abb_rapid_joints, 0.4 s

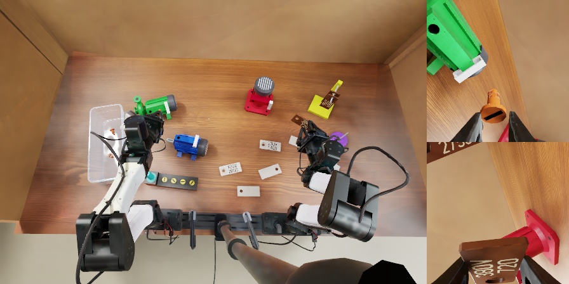R joints -20 85 12 55 -22 103, 348 -311 127, 96 4 -28, -28 34 -90, 39. L joints 3 65 27 10 8 -72, 352 244 170, 88 -9 -47, 43 -27 86, 18. Camera -37 23 930, 36 2 -93, 4 -100 -1
T_ROB_R: MoveAbsJ [-20.0,84.8,12.3,54.9,-21.9,102.8], vmax, fine, tool0;
T_ROB_R: g_MoveTo 39.4;
T_ROB_L: MoveAbsJ [2.7,64.5,26.8,9.5,7.9,-72.4], vmax, fine, tool0;
T_ROB_L: g_MoveTo 18.2;

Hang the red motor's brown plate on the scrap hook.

T_ROB_R: MoveAbsJ [-28.4,82.8,21.1,43.4,-29.7,105.5], vmax, fine, tool0;
T_ROB_R: g_MoveTo 29.2;
T_ROB_L: MoveAbsJ [15.5,65.5,29.5,2.1,17.3,-62.6], vmax, fine, tool0;
T_ROB_L: g_MoveTo 13.4;
